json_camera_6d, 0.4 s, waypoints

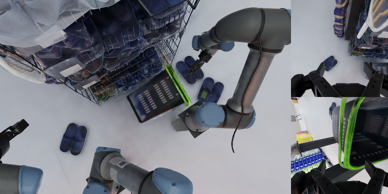R 305 -160 1222, -56 72 41, 48 -12 87, 88. L -464 112 628, -27 -22 94, 83 -55 11, 87. Camera 1729, 0 -20 -98
{"right": {"position": [0.305, -0.160, 1.222], "rotation": [-0.676, -0.683, 0.276, 0.479, -0.122, 0.869], "gripper": 0.088}, "left": {"position": [-0.464, 0.112, 0.628], "rotation": [-0.492, -0.806, -0.328, 0.828, -0.550, 0.110], "gripper": 0.087}}

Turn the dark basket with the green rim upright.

{"right": {"position": [0.306, -0.138, 1.266], "rotation": [-0.707, -0.645, 0.292, 0.401, -0.025, 0.916], "gripper": 0.088}, "left": {"position": [-0.464, 0.112, 0.628], "rotation": [-0.492, -0.806, -0.328, 0.828, -0.550, 0.110], "gripper": 0.088}}
